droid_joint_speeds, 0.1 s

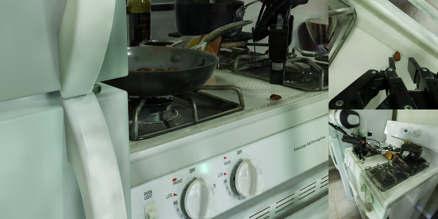R joints 9 -6 10 -140 2 135 -12, 445 156 44, 0 0 -100, -49 87 0, 27. Camera 59 774 209, 69 -65 -30, -68 -73 0

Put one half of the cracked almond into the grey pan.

[0.00, 0.04, 0.00, -0.02, -0.01, 0.06, 0.00, 0.69]
